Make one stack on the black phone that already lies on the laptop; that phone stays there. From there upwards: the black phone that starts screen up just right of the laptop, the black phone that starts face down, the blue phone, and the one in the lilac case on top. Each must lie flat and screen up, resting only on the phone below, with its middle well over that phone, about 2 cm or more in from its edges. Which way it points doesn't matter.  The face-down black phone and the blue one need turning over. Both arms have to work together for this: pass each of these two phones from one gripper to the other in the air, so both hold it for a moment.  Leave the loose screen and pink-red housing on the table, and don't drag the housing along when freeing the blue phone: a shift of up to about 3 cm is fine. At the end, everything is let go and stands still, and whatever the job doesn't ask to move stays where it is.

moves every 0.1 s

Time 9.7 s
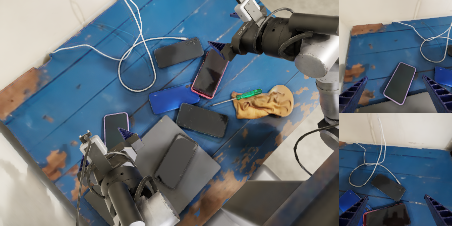C576 R532675352435557551561498579104e612672281 L453681275455560566582498558103e518673189

R496505500500498499495 L505502499498501497492
R493510501499496498495 L509503499495501494492
R487517502499493497500e514494523 L514504498492502490495e468493502
R484521504499491496500e517491530 L518505498490503487500e459489502
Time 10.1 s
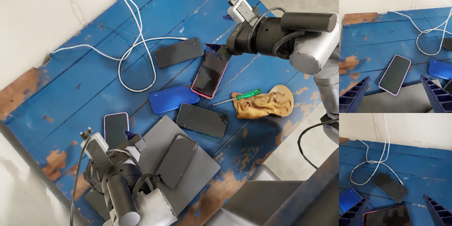C576 R528680352433559546555498583099e614671286 L458683274464570561582493556096e511672191

R483526503499490495500 L521507497489503487500
R482525503498490495500 L523507500489503486500
R482524503498490495500e500492523 L527511503489500486500e474489516
R483523504499490496500e499491523 L530512507489497486500e458479500
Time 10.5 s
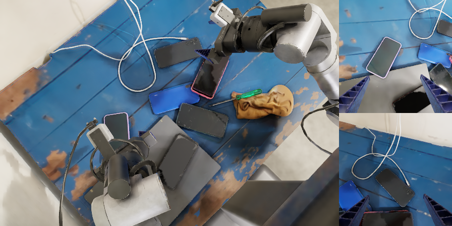C576 R521688353432564536544497590099e615668294 L467687274479583551581485557096e501668196

R490515502499494497500 L520509504493499493500
R491513502499496497500 L517510505494497496500
R488515502499494497500 L526514509493494492500e480486510
R489516502499493497500 L526512510492495493500e478484511
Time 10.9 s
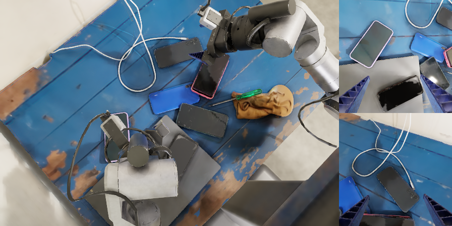C576 R516695353431567528535496594099e613666299 L478692277487590541575481564096e490662197

R490515503499494497500 L523512510493494495500
R488516503499494497500 L528514512493493494500
R488516502499494497500 L529515513493493493500e493491522
R489515502499494497500 L529514514493493494500
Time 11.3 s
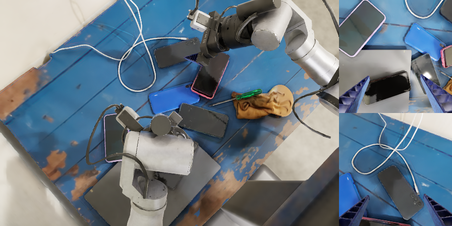C576 R511702354432570520525497597099e609664303 L490698282493595529564482574096e487658206

R488516502499493497500 L528515515494492495500
R488516503499493497500 L530515515494492495500
R489516503499494497500 L529515514493491495500e504494526
R489516503499494497500 L529515514493491495500e505493526
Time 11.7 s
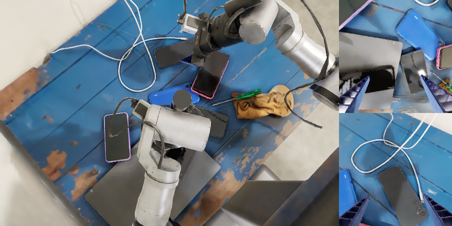C576 R506709354433573512515497599099e604661307 L502704287497598520552485584096e490657216

R489516503499494497500 L528515515494491496500
R488516503499494497500 L529516515494491496500
R488516502498494497500 L529516515494492495500
R489514500498494497500 L526515513494492495500e506490522
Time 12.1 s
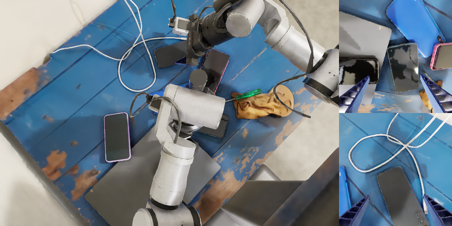C576 R502714355435576506507498600099e598658311 L512710293501599512542489590096e496657225

R492509500499496498500 L517510509496494497500e497487515
R493508500499497499500 L508510506497497500500
R493508500499497499500 L508512505498497499500
R494507500500497498500 L510511505498497498500
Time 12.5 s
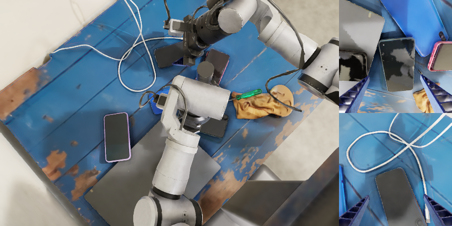C576 R500719356437578501501499600099e592654313 L519715296504600507534492594096e497653231

R494506500500497499500 L508509504498497499500e495490508
R495504500 L506507504e491487508
R497504500499499499500 L501505503499499501500
R496503499 L502505501
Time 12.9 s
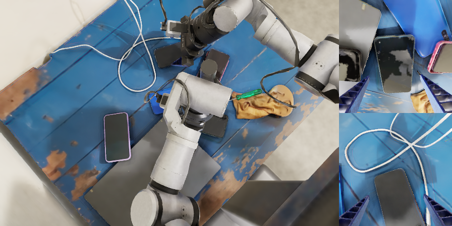C576 R498721356438579499498500600099e589653314 L521718297505600505531493595096e495651233

R496502499500498500500 L504504502499499499500
R497502499 L505504502e493489506
R497502500499499499500 L505504503499499499500e490486507
R497502499e497493506 L498503502
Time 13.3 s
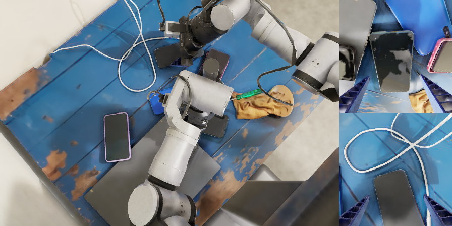C576 R498722356439579498497500600099e587651314 L523719298507600504530494595096e494648235

R497501499e500495505 L499502501
R502501502
hold
hold
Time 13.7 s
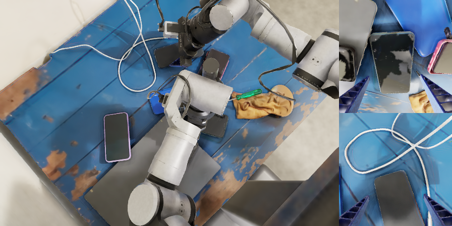C576 R497722356439579497496500600099e587650315 L523720298506600504530494595096e494648235

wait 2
R499501500 L499502500
R498502499 L499505500
R498503498 L499506499
R498502497 L500505498e494494500
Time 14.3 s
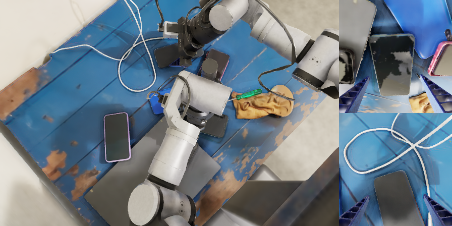C576 R497722356439579498497500600099e587650315 L523721298506600504530494595096e494647235

R499504498 L500505499e493493501
R499506499 L496505500
R499506498 L498506499
R498505499 L499506499
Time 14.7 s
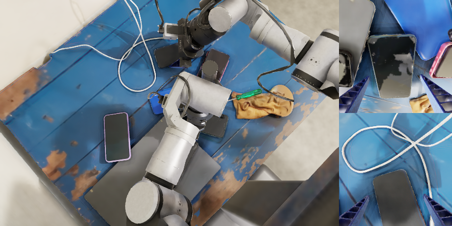C576 R497724356439579498496500600099e586650315 L523723298506600504530494595096e493646236

R498505499 L500507499
R499506499 L501507499
R499505499e500497503 L501507499e498497501
R499505499e500497503 L500507499e497496501
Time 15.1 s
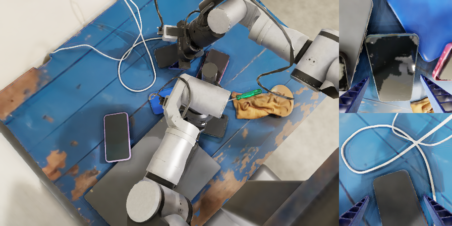C576 R496726355439579497496501600099e585649315 L523726298507600504530494595096e493646236

R501505501 L497504499
R500505500 L498504499
R499505499 L499505500
R499506498 L499505499
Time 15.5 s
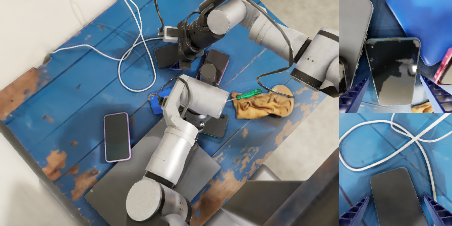C576 R497728356439579498496500600099e585649315 L522727298506600504530494595096e493646236

R499505499 L501503499
R498505499 L501502499
R500500500 L500500500
R500500500
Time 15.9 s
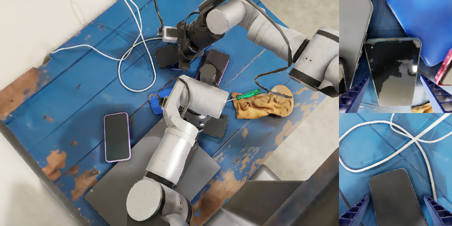C576 R496729356439579498496500600099e583648315 L522728298506600504530494595096e493646236

hold
hold
hold
hold
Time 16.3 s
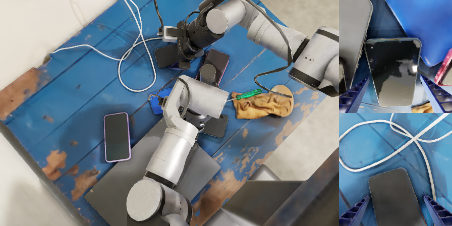C576 R496729356439579498496500600099e583648315 L522728298506600504530494595096e493646236

R500501499500500501460 L500500500500500500460
R500501499500500501460 L500500500500500500460
R500501499500500500460 L500500500500500500460
R500500499500500500460 L501500500500500500460
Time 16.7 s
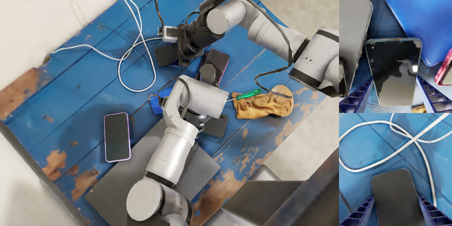C576 R496729356438579498497500600079e584648315 L522728298506600504530494595079e493646236

R500500499500500500460 L501500500500500500460
R500500499500500500460 L500500500500500500460
R500490500 L500488500
R501480500 L500476500
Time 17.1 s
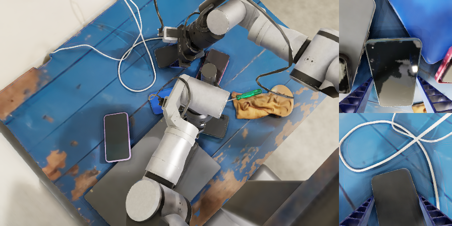C576 R496728355439579497497501600079e584649315 L523727297506600503530495595079e493646236

R501462502499500502490 L498463499501505500490
R503450500497501504490 L496457496501510500490
R506452498493504508490 L494469493501516501490
R510460495490505511490 L493483491500519501490
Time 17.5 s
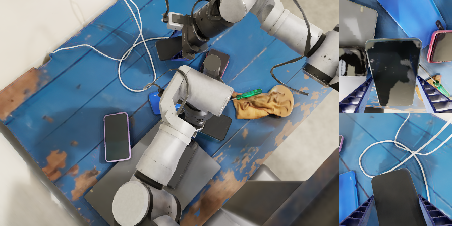C576 R499710353433574492500510600079e595650318 L521712295507600503546495589079e487640236

R513471494488506511490 L492494488499519501490
R513474496488507511490 L491497489500519501490e488488498
R513476495488506510490 L492499487499520501490e489488497
R514477495488506510490 L492500489500520501490
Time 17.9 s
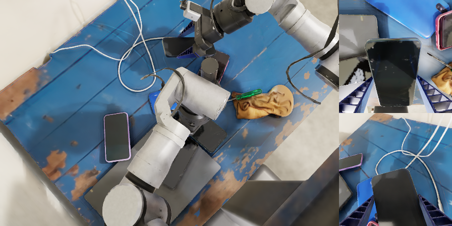C576 R504701350422561486505529596079e605654316 L518711290506600500569496572079e483636235

R514478495488507511490 L493500488500519501490
R515479495488507511490 L492500488500519501490
R514479495488506511490 L493500487499520501490
R513479494488506511490 L492501487499519501490
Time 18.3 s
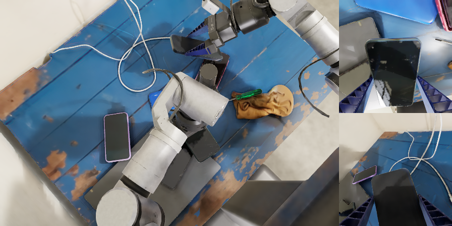C576 R509693347413546483508546588079e613659311 L516711285505600498587497549079e481635233

R513479494487507510490 L492501488499519501490
R513479494487506510490 L492501488499519501490
R513478494488506511490 L492500488500520501490e491490496
R514479494488507511490 L492500487500520501490e491489495
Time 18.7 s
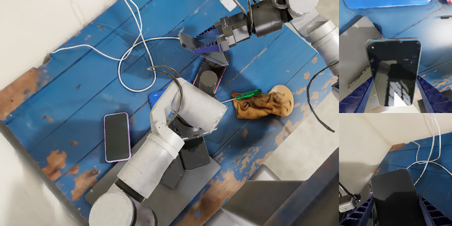C576 R515685343406529484507563577079e619663304 L513712280503600495597498522079e478632231

R514479493488507511490 L492500488500520501490
R514479494487506510490 L493500488499519501490
R514479494487506510490 L493500488499519501490
R514479494488506511490 L492500487499520501490
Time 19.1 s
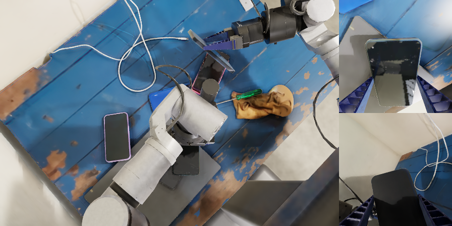C576 R520677340402512488502577563079e623666295 L510712275500600494600499493079e475630229

R514480494488507511490 L492501487499519501490
R514480495487507510490 L492501488500519501490
R514479494487506510490 L492502488500520500490
R514480494489506510490 L493502488500519500490
